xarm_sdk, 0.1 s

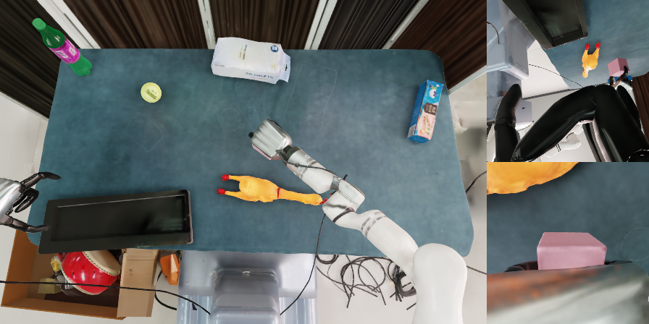R 565 -69 97, 10 5 -99, 58 81 10, 67, tips -20 83 131, -31 139 143, -31 76 88, -43 82 70, -59 83 59. L 369 449 268, -4 -76 -65, 97 -18 16, 104, tips 31 65 137, 45 159 139, 41 79 87, 54 82 72, 65 80 56. Camera 300 -8 899, 25 2 -97, -1 -100 -2
right.set_servo_cartesian([564.7, -68.9, 96.7, 174.4, 3.0, 144.1])
right.set_gripper_position(542)
right.move_thumb(-19.8, 82.9, 130.5)
right.move_index(-31.0, 139.5, 143.2)
right.move_middle(-31.1, 75.7, 87.9)
right.move_ring(-43.3, 82.3, 70.4)
right.move_little(-59.5, 83.3, 58.5)
left.set_servo_cartesian([368.9, 448.9, 267.6, 165.9, 47.9, 68.7])
left.set_gripper_position(850)
left.move_thumb(31.4, 65.2, 136.9)
left.move_index(45.0, 158.9, 139.5)
left.move_middle(40.9, 78.9, 86.6)
left.move_ring(53.6, 82.4, 71.7)
left.move_little(65.1, 79.5, 55.9)

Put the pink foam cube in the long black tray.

right.set_servo_cartesian([554.1, -33.6, 109.5, 173.9, 2.6, 149.0])
right.set_gripper_position(185)
right.move_thumb(-20.0, 82.1, 131.1)
right.move_index(-31.0, 138.9, 143.2)
